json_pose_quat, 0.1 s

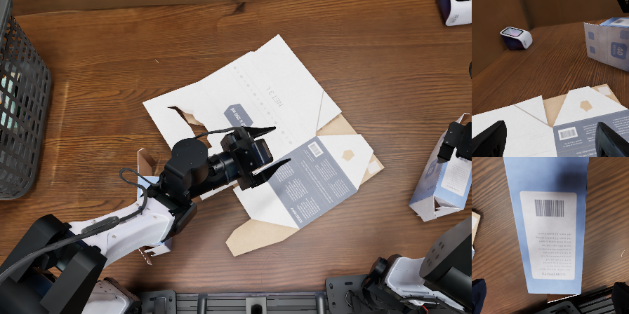R 196 -408 166, -4 4 -100, -55 -84 -1, 88. L 272 -76 170, 38 -91 -19, -91 -33 -24, 60. Camera 9 -30 870, 33 4 -94, -7 -99 -7
{"right": {"position": [0.196, -0.408, 0.166], "rotation": [0.012, -0.958, 0.284, 0.027], "gripper": 0.088}, "left": {"position": [0.272, -0.076, 0.170], "rotation": [0.283, 0.583, -0.504, 0.570], "gripper": 0.060}}

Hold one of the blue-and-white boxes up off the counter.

{"right": {"position": [0.188, -0.405, 0.175], "rotation": [0.003, -0.963, 0.268, 0.008]}}
